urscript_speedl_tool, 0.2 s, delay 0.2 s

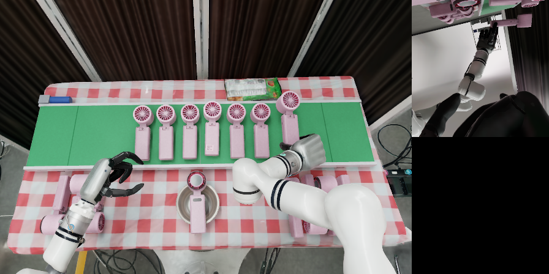R 255 755 281, -28 60 75, 95 5 32, 49, tips -31 93 118, -47 132 135, -42 84 79, -49 82 58, -69 84 49. L -163 658 160, 100 1 7, -6 -23 97, 46, tips 17 93 119, 37 130 140, 40 86 94, 46 86 65, 62 90 52. Camera 889, 0 93 37, 100 0 0

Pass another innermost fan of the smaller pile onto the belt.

speedl(in_tool([-0.096, 0.000, 0.081, -0.01, 0.00, -0.01]), a=5) # right
rq_move(195) # right
set_thumb([0.000, 0.000, 0.000]) # right
set_index([0.000, 0.000, 0.000]) # right
set_middle([0.000, 0.000, 0.000]) # right
set_ring([0.000, 0.000, 0.000]) # right
set_little([0.000, 0.000, 0.000]) # right
speedl(in_tool([0.000, 0.000, 0.000, 0.00, 0.00, 0.00]), a=5) # left
rq_move(126) # left
set_thumb([0.000, 0.000, 0.000]) # left
set_index([0.000, 0.000, 0.000]) # left
set_middle([0.000, 0.000, 0.000]) # left
set_ring([0.000, 0.000, 0.000]) # left
set_little([0.000, 0.000, 0.000]) # left
